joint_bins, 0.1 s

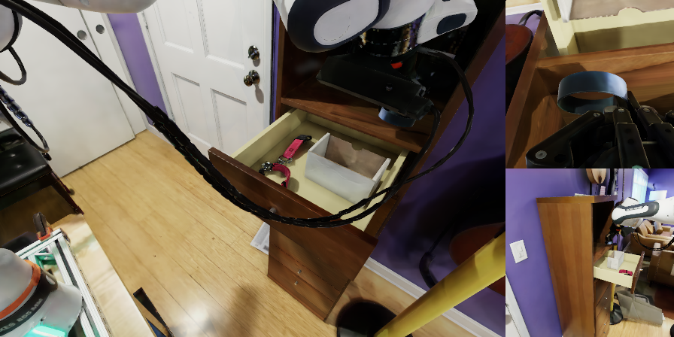R joints -24 23 -6 -81 20 131 -35, 717 -340 54, 48 -3 -87, 7 100 0, 6. Camera 225 -475 318, 49 53 -70, 71 -70 -3

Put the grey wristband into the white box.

127 124 128 123 126 125 127 0
